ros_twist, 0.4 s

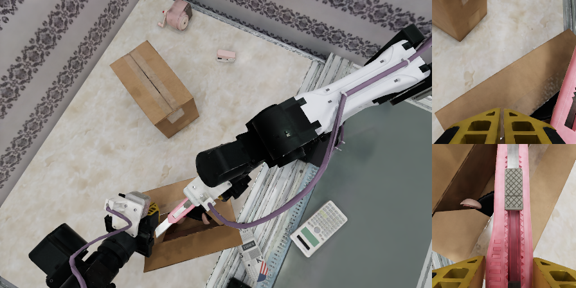R 200 -2 223, 26 47 -84, 93 -36 8, 34. L 294 107 222, -2 -69 -72, -98 -13 15, 0. Camera 171 6 767, 11 -17 -98, -89 -46 -2

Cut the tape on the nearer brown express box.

right_twist: {linear: {x: 0.083, y: -0.017, z: -0.050}, angular: {x: 0.01, y: -0.02, z: 0.09}}
right_gripper: {position: 0.000}
left_twist: {linear: {x: -0.030, y: 0.007, z: 0.025}, angular: {x: -0.30, y: -0.14, z: -0.38}}
left_gripper: {position: 0.000}
